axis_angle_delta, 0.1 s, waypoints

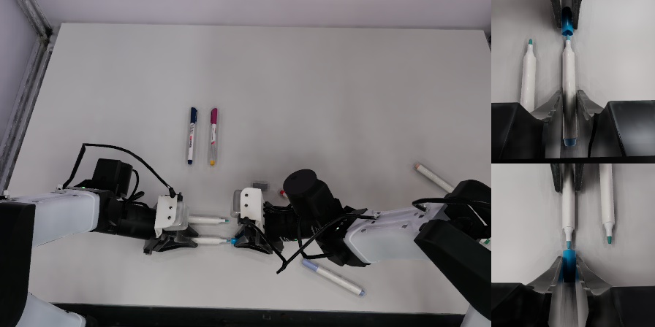R 210 57 19, 0 89 -45, 100 0 -1, 11. L 210 151 19, -2 -90 -44, -100 1 2, 12. Camera -21 40 780, 46 1 -89, 3 -100 0

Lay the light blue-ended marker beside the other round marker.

right position: 0.1 1.5 0.0; rotation: -0.86 -0.06 -0.51 0.8; gripper: 0.0
left position: 0.1 0.1 -0.1; rotation: 0.47 -0.50 -0.72 0.4; gripper: 0.0
